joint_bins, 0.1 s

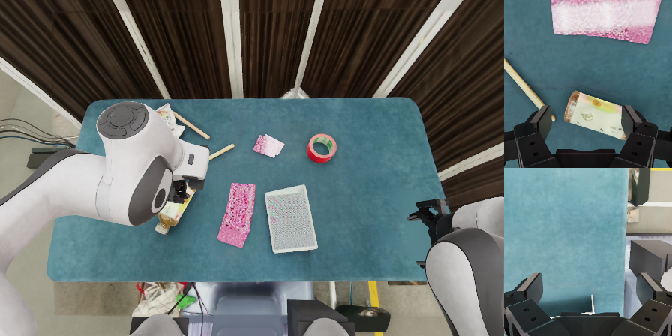R joints -10 -45 -13 -155 -11 110 29, 283 -383 300, -1 -1 -100, -100 -1 1, 85. L joints -6 -17 -6 -146 -4 131 40, 423 154 231, 3 -2 -100, -100 9 -3, 64. Camera 239 -22 846, 35 1 -94, 2 -100 0

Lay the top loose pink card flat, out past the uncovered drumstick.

125 129 123 130 124 128 122 255 127 137 126 133 129 132 126 192
